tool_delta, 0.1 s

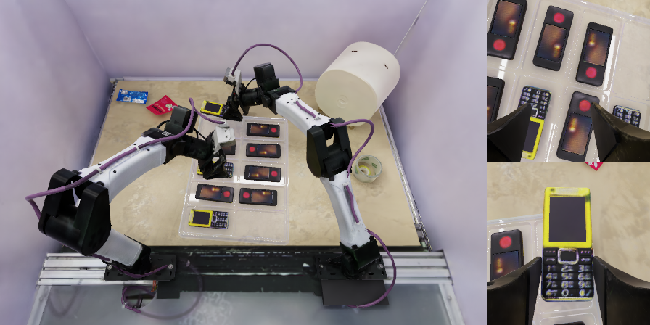R -59 755 632, -91 39 15, 18 4 98, 55. L -54 728 392, 80 59 8, 16 -9 -98, 65. Camera 859, 0 88 48, 100 -1 0

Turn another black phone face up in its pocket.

R463494505508484494486 L441529521493458527499
